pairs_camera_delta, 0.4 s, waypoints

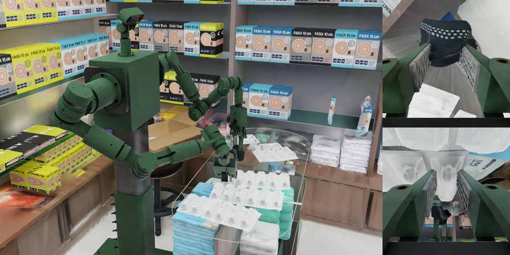R 163 233 1781, 13 43 90, -98 -7 17, 26. L 245 101 2041, 2 96 28, -50 -24 83, 37. Base. Camera 858, 0 -94 -34

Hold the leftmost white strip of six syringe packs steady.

R: position x=+0 y=+0 z=+0 rotation rx=+0.0 ry=+0.0 rz=-0.1 grip=-5 | L: position x=-7 y=+7 z=+22 rotation rx=+0.0 ry=-0.1 rz=-0.1 grip=-6 | base forward=+0 left=+0 turn_left=+0.0
